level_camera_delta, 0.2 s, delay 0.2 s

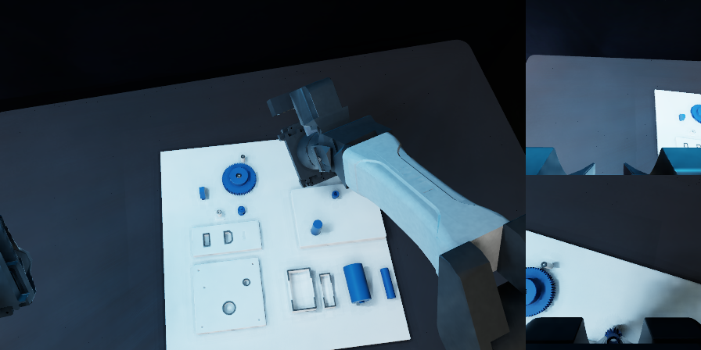R 81 728 336, -20 88 43, 91 0 41, 12. L -287 518 126, -19 63 75, 97 1 23, 31. Camera 769, 0 91 42, 100 0 0

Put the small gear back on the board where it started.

R499503510505500502488 L500500500500500500499
